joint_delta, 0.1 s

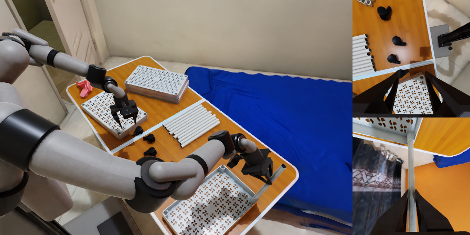R joints -56 37 -62 -65 -61 15 -72, 589 -392 184, 26 -66 -70, 94 35 1, 15. L joints -32 72 -53 -132 -2 28 -58, 335 138 138, -7 -35 -94, -99 17 1, 58. Camera 134 -507 860, 40 56 -73, 82 -58 0

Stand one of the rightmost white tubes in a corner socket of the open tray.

R503497481492485526490485 L500500500500500500500501
